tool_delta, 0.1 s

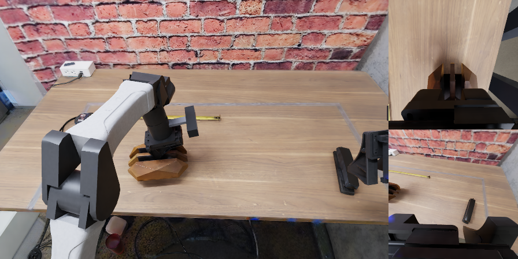R 364 426 284, -11 64 76, 99 0 14, 59. L -121 548 418, 18 98 1, 10 -1 -100, 8. Camera 624, -1 72 69, 100 2 0

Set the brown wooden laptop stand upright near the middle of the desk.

R500500500500500500499 L542500503501500500492
